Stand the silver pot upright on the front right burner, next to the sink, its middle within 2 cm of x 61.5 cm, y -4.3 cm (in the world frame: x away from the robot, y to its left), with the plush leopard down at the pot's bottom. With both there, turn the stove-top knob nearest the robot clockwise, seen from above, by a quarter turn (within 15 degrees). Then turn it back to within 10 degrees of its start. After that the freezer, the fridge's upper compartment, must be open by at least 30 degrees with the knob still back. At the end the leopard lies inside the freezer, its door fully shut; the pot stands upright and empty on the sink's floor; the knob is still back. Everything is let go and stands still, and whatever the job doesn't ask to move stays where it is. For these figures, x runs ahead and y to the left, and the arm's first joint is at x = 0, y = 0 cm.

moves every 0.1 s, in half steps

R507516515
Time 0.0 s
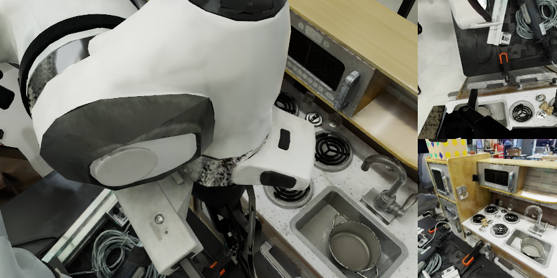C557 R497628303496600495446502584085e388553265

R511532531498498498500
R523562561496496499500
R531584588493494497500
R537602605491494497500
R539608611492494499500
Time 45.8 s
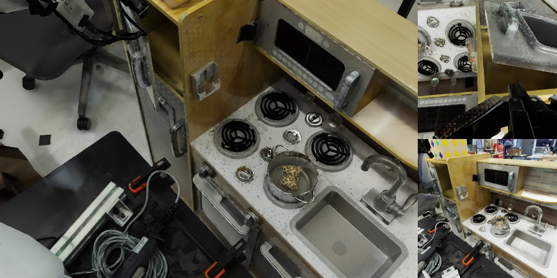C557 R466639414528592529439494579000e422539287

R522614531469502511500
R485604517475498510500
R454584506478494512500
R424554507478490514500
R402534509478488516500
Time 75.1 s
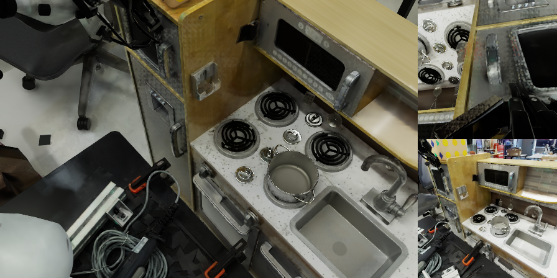C557 R470661426533592520447501585000e431543313

R509496503
R509496503
R509496480
R509496458
R512500417
R512500380500498500500
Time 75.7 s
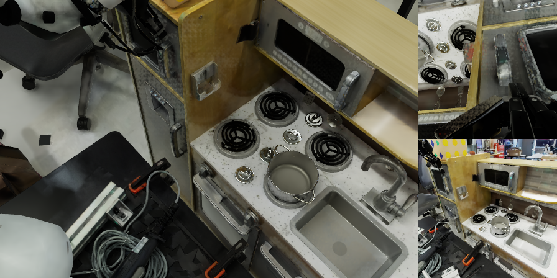C557 R473662422534592520447502585000e432543310

R525512366497492505514
R538522366493486509507
R562536380490476514513
R581548395489470516505
R591556407487468518515
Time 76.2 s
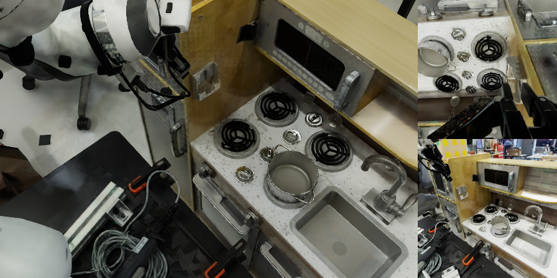C557 R485669400527594518439503580016e435541302

R595562417487466517508
R595568427485466517515
R596572433484464515508
R598580443484464511512
R602584456485462509505
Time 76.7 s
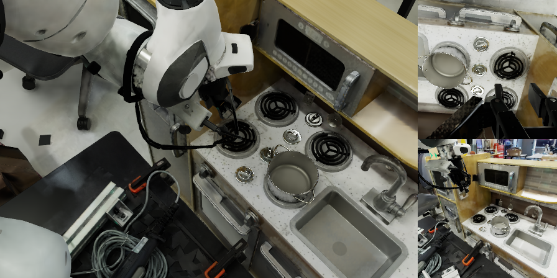C557 R504681384514598514426502567035e440543308

R605594472484462503508
R603604488484462501500
R599616507485460496500
R593626520487460494500
R590634529486460492500
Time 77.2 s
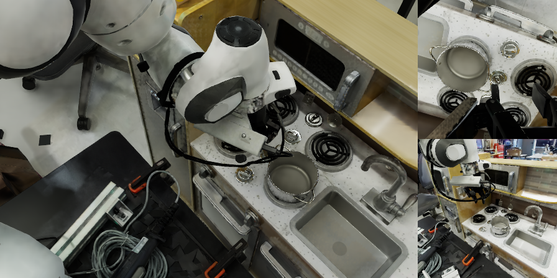C557 R523699379514599507413509549041e450553326

R589636533488462492500
R573636534489470496500
R558634531490476500500
R539610528492484501500
R526586524494488503500
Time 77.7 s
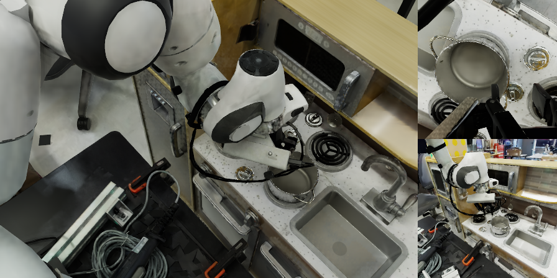C557 R533720380516599503408514536041e464569339

R514550524498492502500
R508522523500492502500
R503504520500494502500
R501496518500494502500e495502507
R498496514
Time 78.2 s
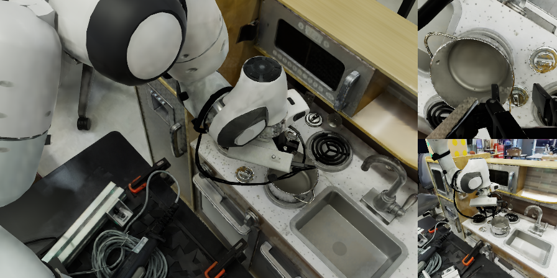C557 R535727382516599502407514535041e467575342

R496498511
R493500509
R491502508
R493502505
R494502503
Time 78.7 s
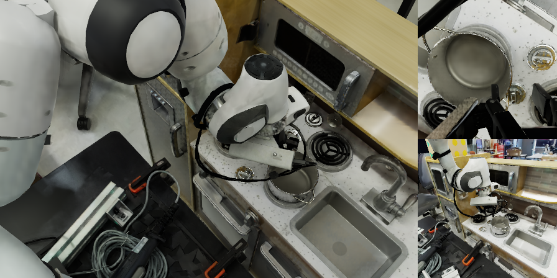C557 R535726383515599502406513533041e467575342

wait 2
R503500495
R504498497
R504498497
R504498497
hold
